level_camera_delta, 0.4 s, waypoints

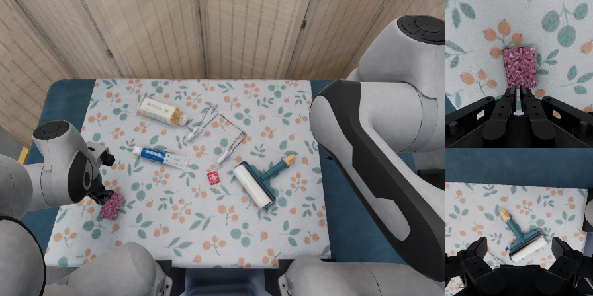R 250 572 265, -1 100 -1, 1 0 -100, 85. L -382 801 166, -7 97 -25, 95 -1 -30, 7. Camera 884, -1 92 39, 100 1 0

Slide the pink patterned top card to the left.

L494515497499492501501
